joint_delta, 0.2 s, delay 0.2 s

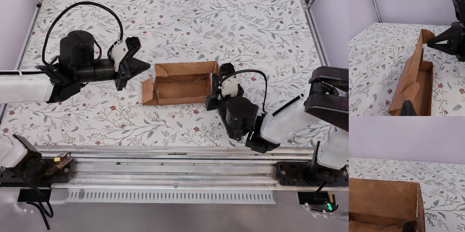R joints 68 105 25 72 52 8, 258 -113 132, 96 26 -8, 26 -96 -1, 0. L joints -39 81 34 27 29 14, 255 86 183, 34 -89 -30, -94 -33 -8, 0. Camera -179 13 750, 45 -1 -90, 1 -100 2

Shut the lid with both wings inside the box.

L525484462393486512500
